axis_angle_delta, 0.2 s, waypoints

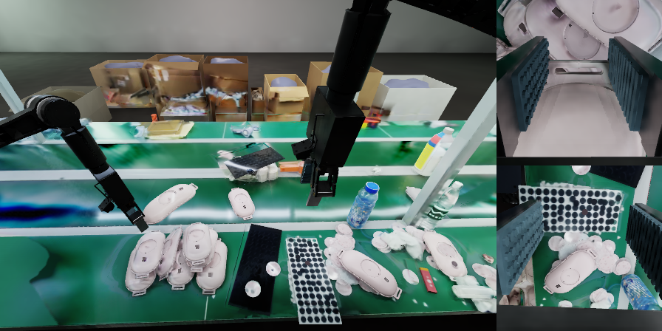R 437 -130 422, 13 0 -99, 99 4 13, 51. L 509 319 215, 1 -14 -99, 68 73 -9, 36. Base. Camera 107 0 736, 80 0 -61, 0 -100 1

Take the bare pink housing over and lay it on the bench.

right gripper: 5.3
left position: -1.6 5.9 -3.7; rotation: 0.07 0.12 0.99 10.3; gripper: 2.0
